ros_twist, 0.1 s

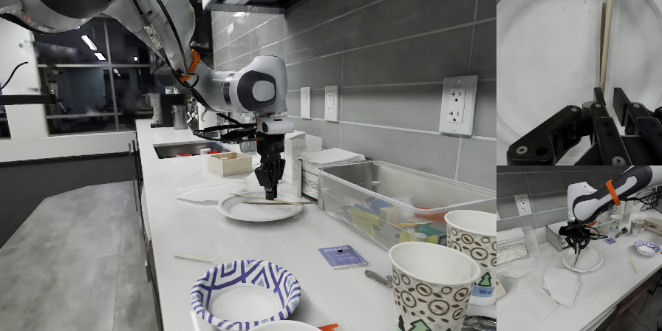R 711 59 39, 0 1 -100, 95 32 1, 17. Camera 142 -521 302, 63 74 -22, 76 -65 -4

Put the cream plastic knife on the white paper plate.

twist: {linear: {x: -0.021, y: -0.007, z: 0.056}, angular: {x: 0.00, y: 0.00, z: 0.00}}
gripper: {position: 0.024}
